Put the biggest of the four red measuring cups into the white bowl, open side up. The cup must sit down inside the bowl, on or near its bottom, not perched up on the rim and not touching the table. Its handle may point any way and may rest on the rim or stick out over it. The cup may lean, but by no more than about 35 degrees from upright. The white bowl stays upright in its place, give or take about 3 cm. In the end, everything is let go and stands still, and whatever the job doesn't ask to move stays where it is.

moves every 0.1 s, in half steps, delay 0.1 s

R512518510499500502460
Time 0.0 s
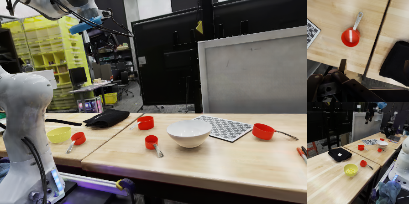C513 R448505480518598512403515521089e384441363

R522538519497500503460
R535560529496500505460
R547578539496500507466
R550576537496500507476
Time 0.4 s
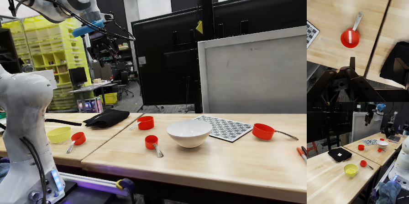C513 R450510481517598510403514521059e385440366

R551578540496500507486
R551578540496498507500
R549576539496498507500
R549578539495498509500
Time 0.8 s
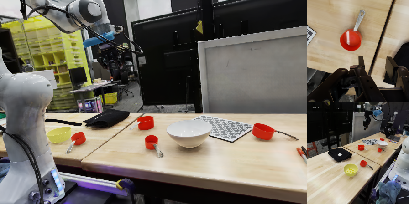C513 R456522485514599508403512522040e391437375

R548580541497498510500
R548578541497500510500
R547582541497500510500
R547584541495500509500
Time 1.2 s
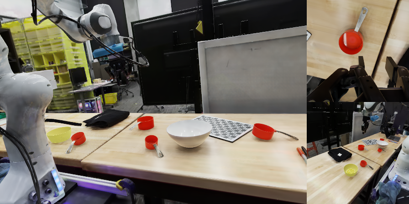C513 R461534489510599505403508522040e396435386

R545582538495498509500
R543586538495498509500
R542590535497498510500
R539588532498500508500
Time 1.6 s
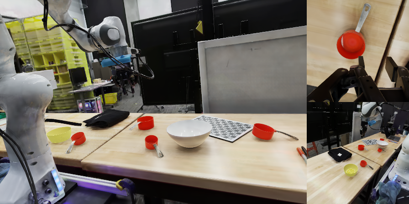C513 R465547493506600503403505522040e402435397

R536586527498500508500
R531576523498500506500
R527564522498498506500
R525552520
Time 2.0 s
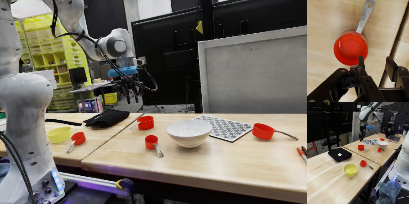C513 R467560495502600500403502523040e407437407

R522536517
R521530514
R519524512
R518522511501500502500
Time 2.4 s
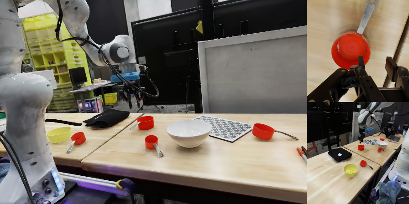C513 R468566496501600499403501522040e409439412

R518522509
R518522511
R518522511
R518520511
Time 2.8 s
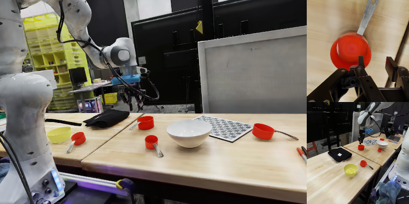C513 R468569496500600499403501523040e410439414

R516514509
R516508509
R516504509
R516500509
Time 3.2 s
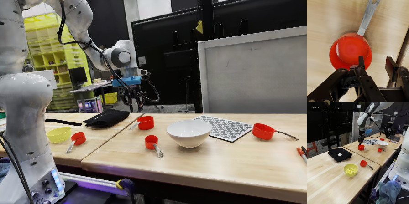C513 R468571496500600499403501523040e411440416

R516500509
R514502508
R509502505
R503504503
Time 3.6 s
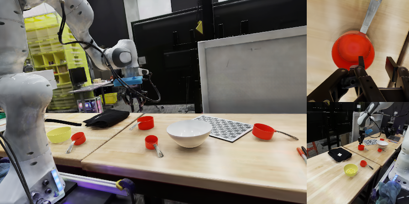C513 R470571497500600500403500523040e411440416

hold
hold
hold
hold
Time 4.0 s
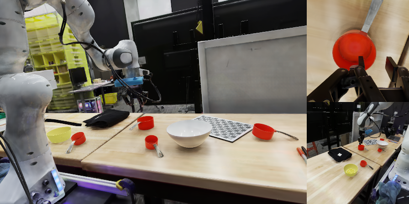C513 R470572497500600500403500522040e412441417

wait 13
R493514502
R488532505
R488552505
R491564504
R493566502
R498560501
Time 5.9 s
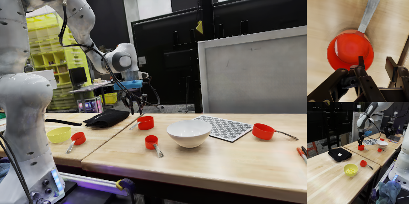C513 R469576498500600501402500522040e412441419

R499552502
R499542502
R500536500
R500528500
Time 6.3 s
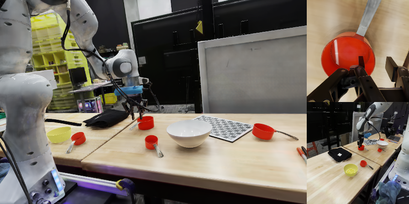C513 R468582498500600500403500523040e414443423

R500528500
R500528500
R500530500
R501526498499498502461
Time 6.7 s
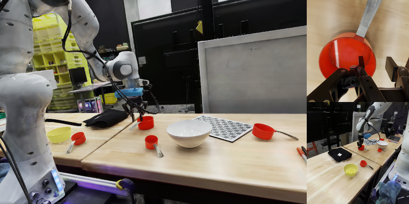C513 R468585498500600500403500523040e415444425

R501522498499498502461
R502516499500498500464
R502514499500500500475
R502512499500500500485
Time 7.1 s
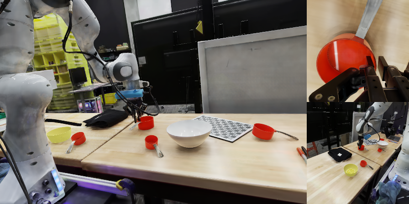C513 R468586498500600500403500522010e415445426

R502512499500500500495
R501512496
R501512496
R501512496
R501512496
R501512496
R501512496
R501512496
R501512496
R501512496
R501512496
R501512496
R501512496
R501512496
R501512496
R502488494
R502464492
R509426482498500501496
R515390471
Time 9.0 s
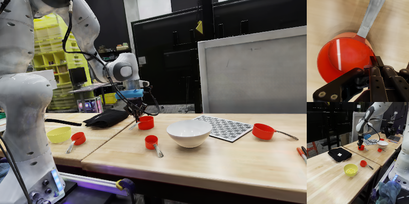C513 R469586499500600501403500522004e415444425

R533366445493500504496
R546358422491498504496
R554380407491498504496
R556406402491500502496
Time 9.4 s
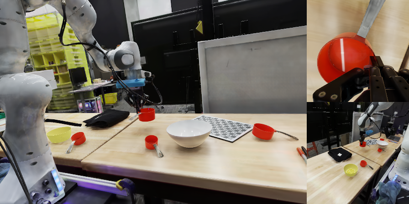C513 R473571493498600499403498522004e413441417

R550430406491500502496
R548448406491498502496
R546458405491498504496
R546462405491498504496
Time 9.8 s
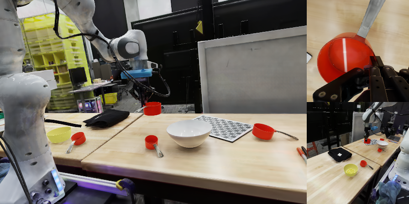C513 R481563481496600497403497523004e411438409

R549464404491498504496
R551464404491500502496
R550466406491500502496
R550468406491500502496
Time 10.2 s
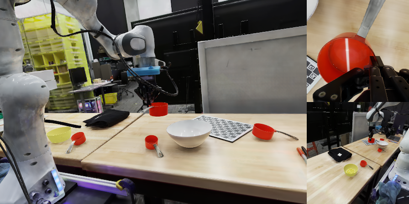C513 R489561469494600494403496523004e412438405

R552470407489498503496
R552470407489498503496
R554474407489498503496
R554478405491500504496
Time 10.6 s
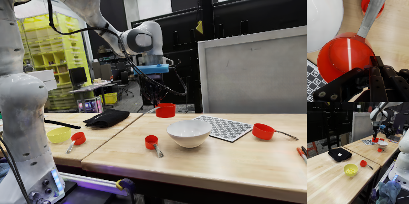C513 R496560457493599492403495523004e413438403

R556482408491500504496
R555488412489500503496
R550492421489498503496
R545494432489498503496
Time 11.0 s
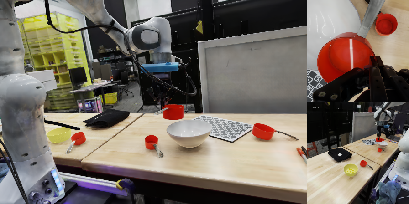C513 R503559445492599490403494523004e415438402

R538494442489498503496
R532492455491500502496
R526492462491500502496
R523494465491500502496
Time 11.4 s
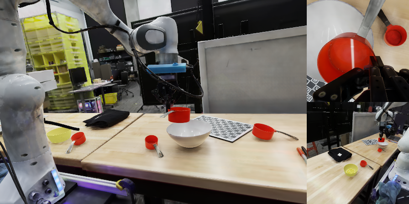C513 R508561438491599489403493522004e417438403

R520494466493500502496
R520496468494500500496
R522496469494500500496
R521494471
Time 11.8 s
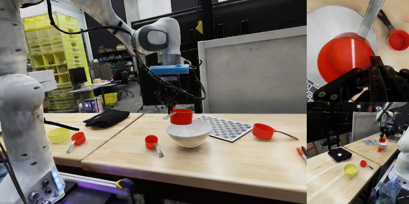C513 R509562435490599488403493522004e418439403

R522494473
R521492479
R518490482
R517490486
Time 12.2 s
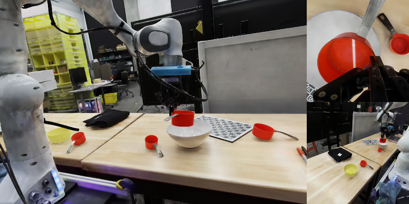C513 R510563433489599487403493522004e419439404

R514488487
R514488487
R514488487
R512488489
R507492492
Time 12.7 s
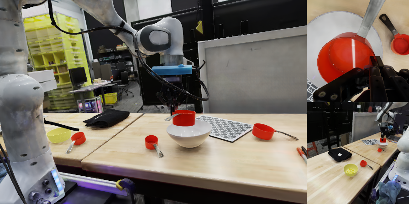C513 R511562433490599487403493522004e419439404

R502496494
R497498497
R496500499
hold
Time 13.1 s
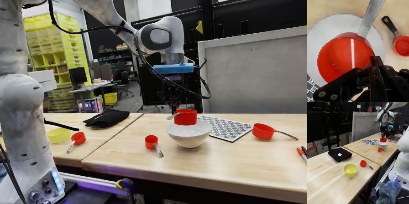C513 R512562432491599486403494522004e419439404

hold
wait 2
R504520501
R506542500
R509562498
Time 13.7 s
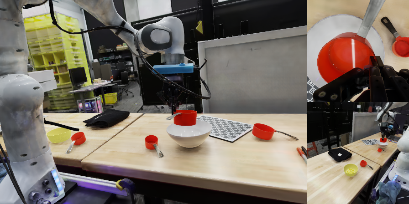C513 R512562431490598485403493522004e420440405

R512572501
R512570503
R507550504
R505540506507500498496
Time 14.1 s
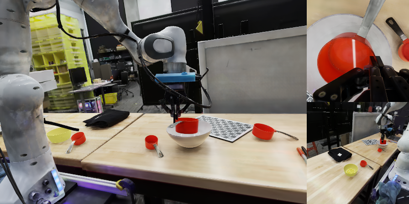C513 R513571431489598482403494523004e424442409

R504532507509500498496
R502530507509500498496
R502530507509500498496
R502528507509500498496
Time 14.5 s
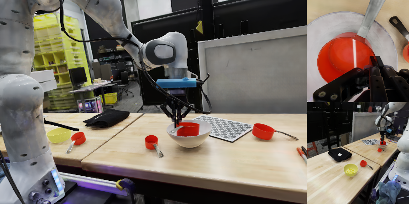C513 R513575430489598482403493523004e426443411

R500526506509498498496
R500526506507498498496
R500526508507498498496
R500522508509500496496
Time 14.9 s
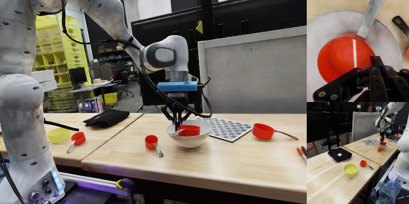C513 R514578430489598482403493523004e427444412

R497518510509500496496
R498512508509500498496
R496508507509500498496
R496508507509500498496
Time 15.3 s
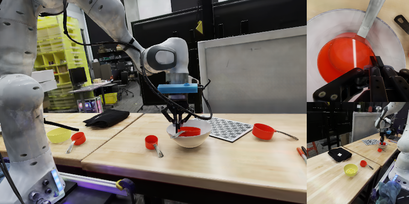C513 R514579430489598482403494523004e428445413

R495508509509500498496
R496506507507498498496
R495502503
R495500503
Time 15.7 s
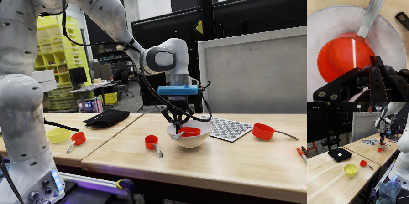C513 R514580431490598484403494523004e428445413

R496498501
R496496501
R496496499
R496496499500500500516
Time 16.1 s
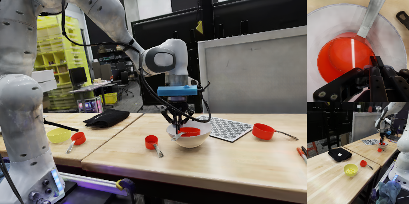C513 R514581431491598485403494522004e428445413

R498496499500502500516
R498496499500502500515
R500498500500500500505
hold
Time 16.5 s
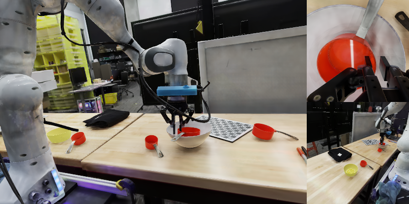C513 R513580431491598486403494522020e428444412

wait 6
R503476503
R504450507
R509416513
R511388514
R513374514498500501540
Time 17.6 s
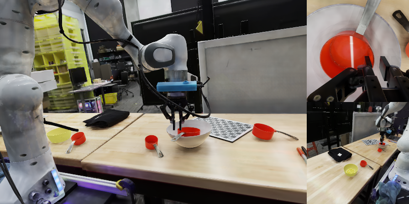C513 R514575433491599487403494522020e426443410

R513370514496502501540
R511384514494502500540
R509400513494504500540
R506438508492504500540
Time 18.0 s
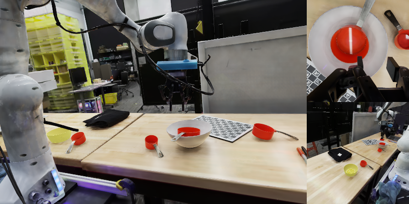C513 R516557435490599489402493521048e420440405

R505468504492504500535
R502488499492504500526
R503498497491502502516
R503498497491502502506
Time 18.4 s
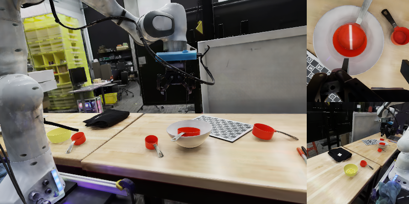C513 R516551436491599489403493521086e418439403

R503498497492502500500
R506498500492502500500
R506500500494502500500
R507500498
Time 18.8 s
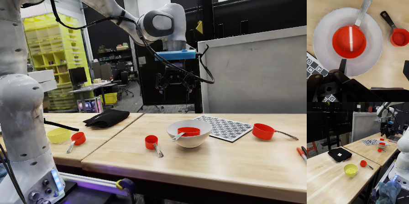C513 R515550436490599487403493522088e418439403

R507502496
R507504496
R502502499
R500502500
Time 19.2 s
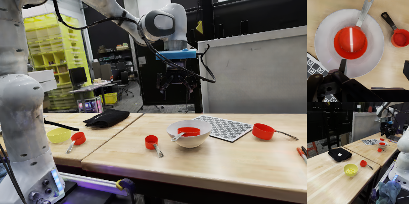C513 R516551435490598485403494523088e419439404

hold
hold
hold
hold
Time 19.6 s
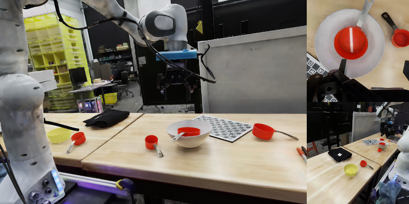C513 R517551436490598485403494523088e420440405

hold
hold
hold
hold
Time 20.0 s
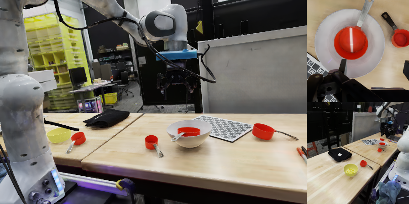C513 R517551436490598485403494523088e420440405

hold
hold
hold
hold
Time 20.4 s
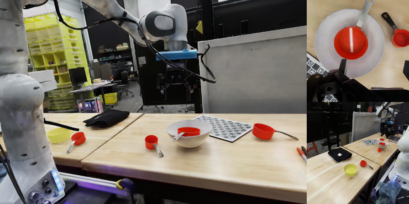C513 R517551436490598485403494523088e420440405

done
